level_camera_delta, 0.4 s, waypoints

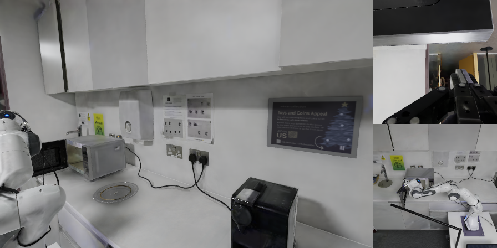R -1212 263 1211, -61 56 56, -67 0 -74, 0. Camera 554, 0 13 99, 100 1 0

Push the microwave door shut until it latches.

R501552497493502493499
